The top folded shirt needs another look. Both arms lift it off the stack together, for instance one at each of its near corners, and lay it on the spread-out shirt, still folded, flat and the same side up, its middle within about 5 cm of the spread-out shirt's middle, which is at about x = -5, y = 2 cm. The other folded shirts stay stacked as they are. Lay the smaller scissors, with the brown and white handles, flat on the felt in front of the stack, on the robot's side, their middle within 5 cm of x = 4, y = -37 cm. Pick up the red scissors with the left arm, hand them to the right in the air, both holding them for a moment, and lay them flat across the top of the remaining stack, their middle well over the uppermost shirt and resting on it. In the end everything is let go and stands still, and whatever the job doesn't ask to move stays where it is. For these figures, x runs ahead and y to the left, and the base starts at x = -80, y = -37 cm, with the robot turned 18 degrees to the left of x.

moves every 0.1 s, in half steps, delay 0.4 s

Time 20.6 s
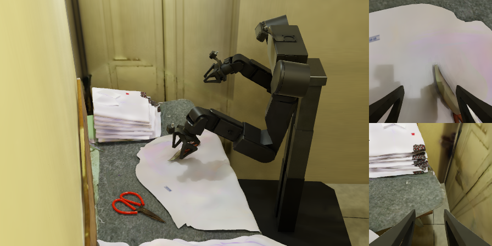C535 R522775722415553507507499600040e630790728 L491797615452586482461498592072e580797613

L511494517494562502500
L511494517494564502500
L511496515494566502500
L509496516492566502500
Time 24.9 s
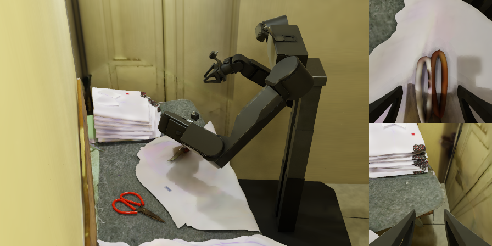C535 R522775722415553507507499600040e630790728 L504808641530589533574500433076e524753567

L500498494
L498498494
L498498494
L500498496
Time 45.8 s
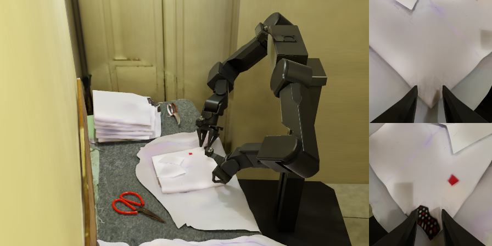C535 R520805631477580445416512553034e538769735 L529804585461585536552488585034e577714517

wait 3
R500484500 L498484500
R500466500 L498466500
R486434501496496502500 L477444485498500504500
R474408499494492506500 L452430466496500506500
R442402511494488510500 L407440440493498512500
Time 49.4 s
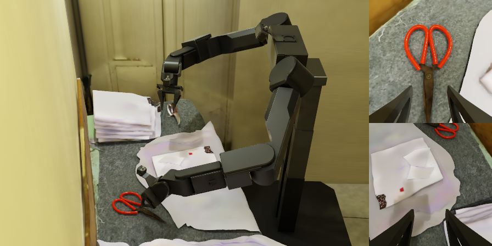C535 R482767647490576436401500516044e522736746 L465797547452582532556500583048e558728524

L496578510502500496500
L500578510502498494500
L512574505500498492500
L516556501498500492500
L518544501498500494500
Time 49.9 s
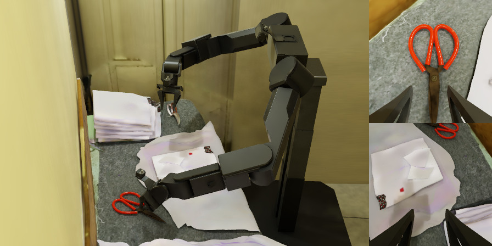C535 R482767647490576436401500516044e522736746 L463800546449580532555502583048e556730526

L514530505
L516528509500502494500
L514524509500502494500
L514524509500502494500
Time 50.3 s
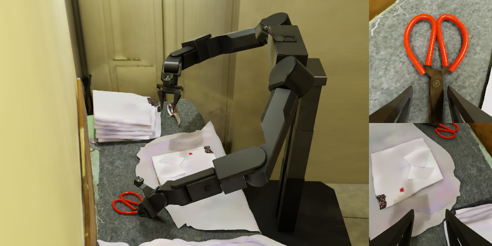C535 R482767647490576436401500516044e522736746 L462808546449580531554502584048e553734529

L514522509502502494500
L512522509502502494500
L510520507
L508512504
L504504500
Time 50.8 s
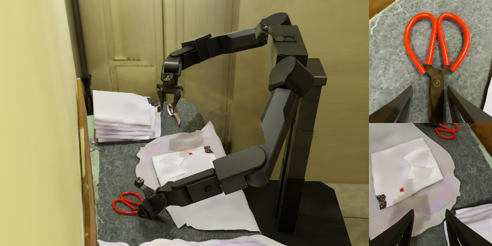C535 R482767647490576436401500516044e522736746 L462809546449580531554502584048e553734529

L504502500
L504502500
L504502500
L504502500
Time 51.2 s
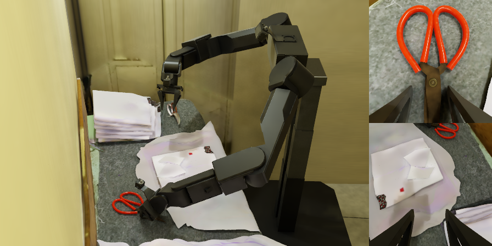C535 R482768647490576436401500516044e522736746 L463811547451581531554500584048e553735529

L504504500
L504502500
L502502500
L502502500
L502502500
hold
L502502500498502500460
L502502500498502500460
L500502498500500500465
L500500498500500500479
L500496498500498500479
L500496496498500500479
L500498498
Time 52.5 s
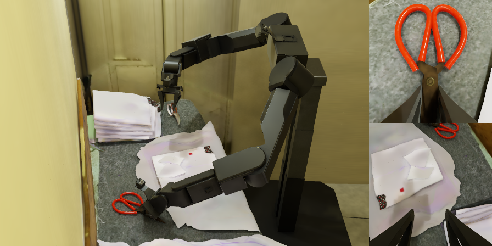C535 R482768646490576436401500516044e522736746 L464811547452582532555500584022e553735529

hold
hold
L500498496
hold
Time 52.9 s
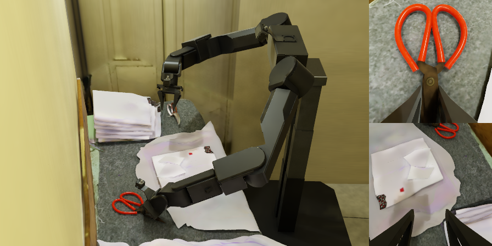C535 R482768646490576436401500516044e522736746 L464811547452582531554500584022e553735529

L500486500
L498474500
L500442508500506502490
L497412514502508506490
R498500496 L492386540504522508490
R496500490500498500500 L487374563504534510490
R489498479502494500500 L478376591507542514490
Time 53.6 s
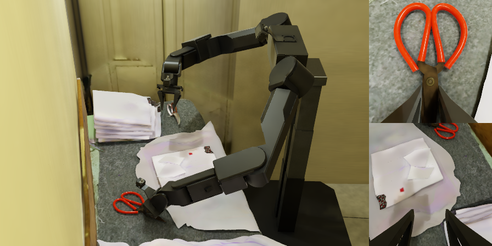C535 R482768646490576436401500516044e522736746 L465811547454584531556500583022e553734528

R481500475504494500500 L487394601505548514490
R473498469504494502500 L495416610504550510490
R472498467504492502500 L496426620504554508490
R472500465504492500500 L497432636506558508490e444512535
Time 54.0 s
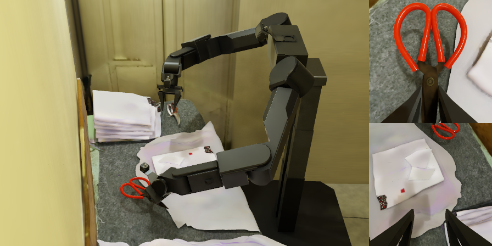C535 R482768644492576436401500513044e520736744 L469795558464584540573498569022e555728526

R470500465504492500500 L494430636508556508490e436510541
R471500469504494500500 L492430623510548510490
R471502473506494500500 L487428607506544510490
R477502483 L494446578504534506490
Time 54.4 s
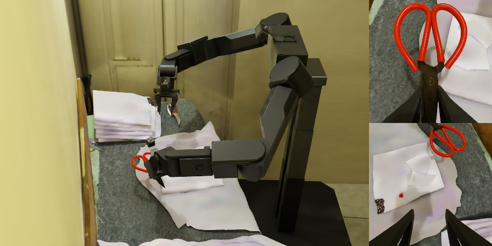C535 R480768638495577436400500507044e517734737 L473786574480585549591498542022e550726528

R479500489 L489458559504522506490
R488500499 L487468527504510506490
R492498502 L484472511504502506490
R494496502 L484474505504498506490
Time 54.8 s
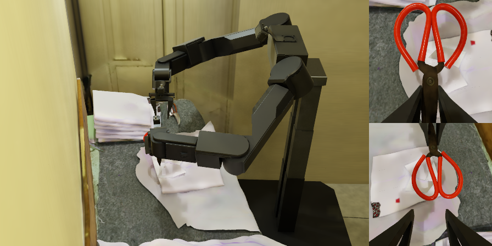C535 R476768631500578437400500500044e513731729 L475778596497583555600498509022e539728536

R494496502 L484474507504498506490
R494496502 L484474507504500504490
R494498502 L486476505
R496498500 L486478507504498504490
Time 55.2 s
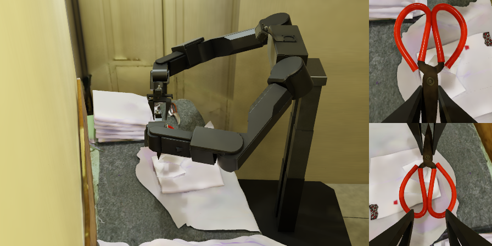C535 R475768630500578438400501501044e513731727 L475777600501583555600498501022e535727538

L492488506
L498494504
L498496504
L498496502
L498496502
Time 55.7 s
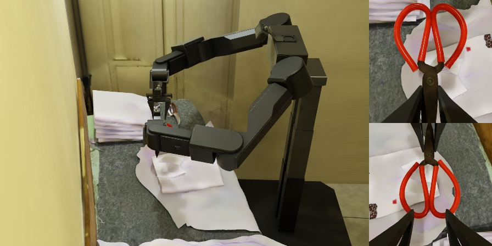C535 R474768631499579438400500501044e512730727 L474775600499583556600500502022e535726539

L498496500
hold
hold
hold
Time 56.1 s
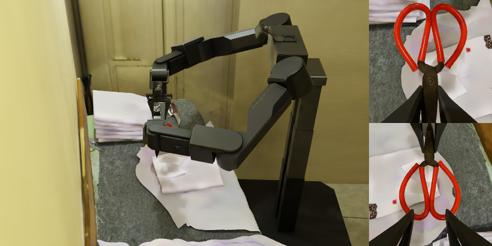C535 R474768631499579438400500501044e512730726 L474774601500583556600500501022e535726539

hold
R500502492500498500500
R499504482
R498510466
R500516456500498500500
R498524462
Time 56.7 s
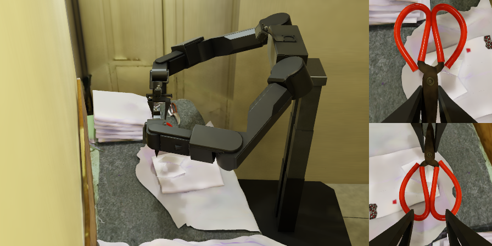C535 R474768630499579438400500501044e512730726 L474774601499582557600500501022e535726539

R497530476
R496538494
R498542504
R504540504
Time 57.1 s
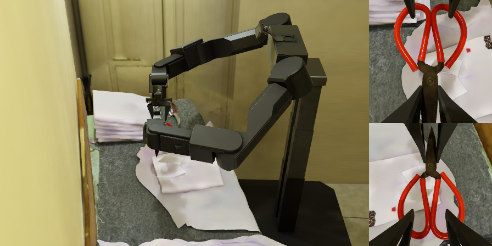C535 R474769622501578437400500499044e511730720 L474774601499582557600500501022e535726539

R504532502
R504518502
R504514502
R504512502
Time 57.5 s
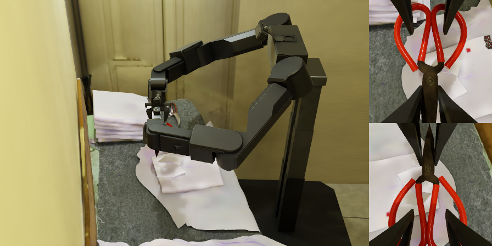C535 R473774621500578438400499499044e511731717 L474774601499582557600500501022e535726539

R504512502
R504512502
R504512502
R504510502
R502506502
hold
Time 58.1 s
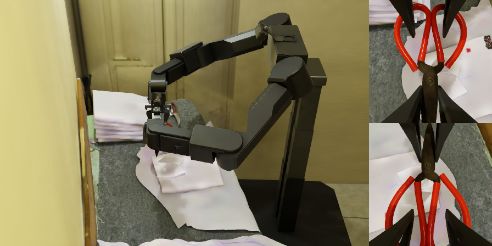C535 R473775621500578438400499499044e511732717 L474774601499582557600500501022e535726539

hold
hold
R500500500500500500460
R500500500500500500460
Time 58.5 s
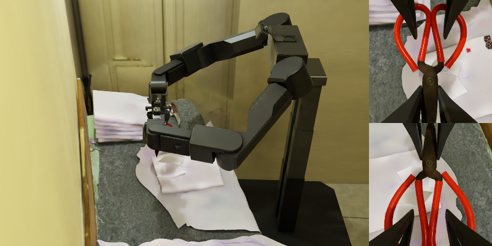C535 R474776621500578438400500499044e511732717 L474774601499582557600500501022e535726539

R500500500500498500470
R500500500500500500476
R500500500500500500476
R500498500500500500476
hold
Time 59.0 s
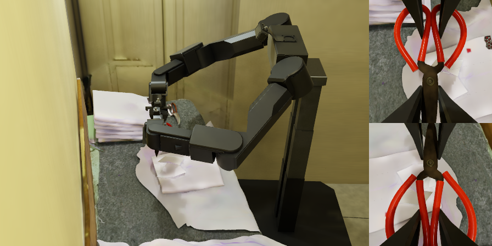C535 R474776621501578438400500499025e511733717 L473774601499582557600500502022e535726539

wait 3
L502500500500500500529
L502500500500500500529
L500500500500500500526
L500502498498500500507
hold
hold
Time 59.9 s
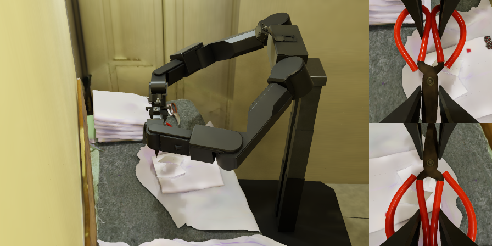C535 R474777621501579438400500499025e511733717 L473774601499582557600500502033e535726539

L502504500
L502492494
L502480490
R500500506 L500458468
R501500514498502502490 L503450440
R496500532498506502490 L501452402
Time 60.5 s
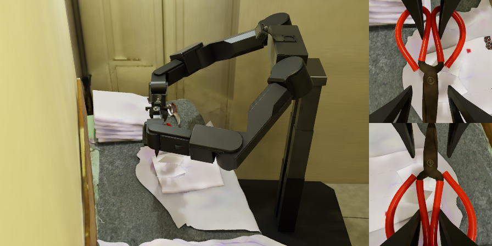C535 R474777621501579438400500499025e511733717 L473773601499582557600500502049e535725538

R495500552498510502490 L498460384496494500500
R476498581496522504490 L497478394496492498500
R465494596494530508490 L496490412498492496500
R453492612492538510490 L497500442498494496500
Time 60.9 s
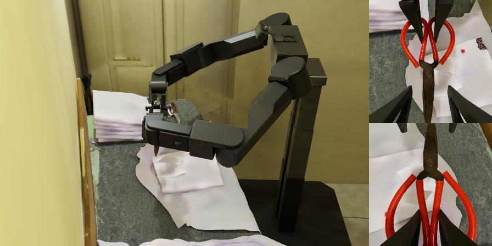C535 R474777622500578438400500500025e512733719 L474764597500581559600501498049e535720537

R446492619491542512490 L496506458496494498500
R442492625491544512490 L502506468
R442492625490546510490e552532574 L503504470
R440462623491546512490e545524568 L502476468
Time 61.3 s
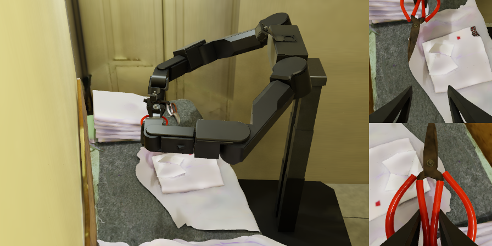C535 R465777641482577438403496523025e517737734 L473758579499581558600501500049e539713533

R467492570492526506490 L501502472
R463498572494524510490 L499510472e506468496
R450520589493530512490e529522529 L503542476e502478500
R450538613494534506490 L511528481502498492500
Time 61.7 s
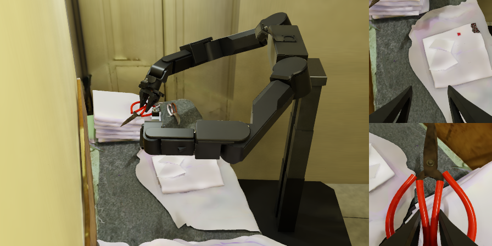C535 R452777666457571445417492555025e525741748 L474757576500582557600500500049e538711533

R452550617498528502490 L503506478
R455550602500520502490 L501500486
R469548566500512500490 L505510486
R482550545500508498490 L505510486
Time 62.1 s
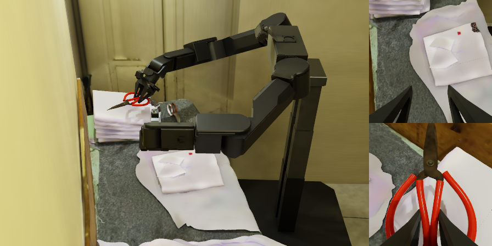C535 R446776677444565449426488566025e530743754 L473758574500581558600501500049e538705533

R493544526 L503508486
R497536512 L503508486
R500522504 L501506488
R500514504 L502504492
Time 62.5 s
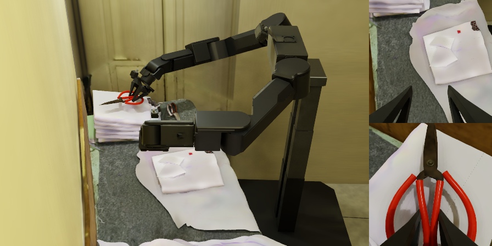C535 R438785693437563455434488574025e533745757 L473758574500582558600501500049e538703534

R502510500 L500502496e502488500
R502510500 Le500488500
R502510500502500500518
R502510500502500500518 L502502506
